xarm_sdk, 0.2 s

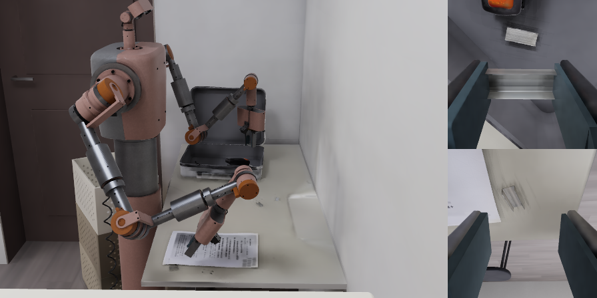R 283 -465 80, -53 0 -85, 1 -100 -1, 32. L 411 383 119, 0 0 -100, -75 66 0, 30. Camera 518 -1776 879, -10 93 -34, 99 10 0
right.set_servo_cartesian([283.2, -464.7, 79.8, -179.4, 31.9, 0.7])
right.set_gripper_position(354)
left.set_servo_cartesian([411.5, 382.8, 118.7, -180.0, 0.1, -131.1])
left.set_gripper_position(329)

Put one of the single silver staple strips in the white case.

right.set_servo_cartesian([283.3, -464.7, 79.8, -179.5, 31.9, 0.6])
right.set_gripper_position(353)
left.set_servo_cartesian([411.0, 384.4, 116.9, -180.3, 0.1, -131.1])
left.set_gripper_position(0)
